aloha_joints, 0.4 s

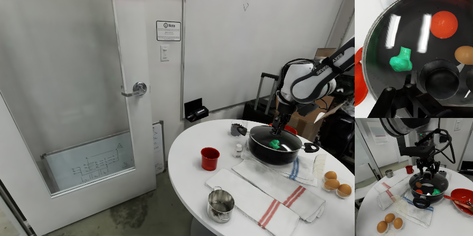R joints -18 52 5 -99 -10 151 -7, 633 -144 150, 0 -1 -100, 1 100 -1, 66. Camera 329 717 612, 72 -52 -46, -58 -81 1
[-0.318, 0.900, 0.096, -1.736, -0.169, 2.644, -0.127, 0.79]

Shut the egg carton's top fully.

[-0.316, 0.813, 0.102, -1.773, -0.174, 2.538, -0.138, 0.79]
